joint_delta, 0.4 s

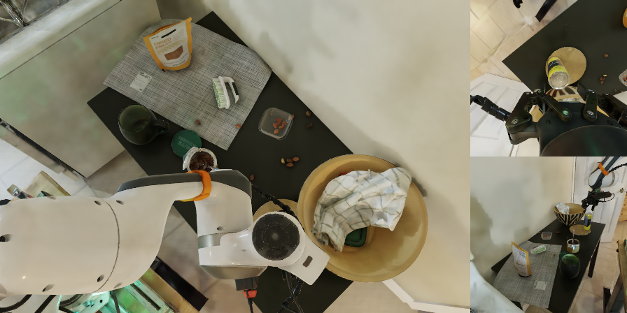R joints -31 -1 -12 -143 3 152 -3, 376 -349 174, 13 -10 -99, 68 74 2, 79. Camera 242 -311 1104, 23 20 -95, 64 -77 0

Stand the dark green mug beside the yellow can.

R498478499500480482511499
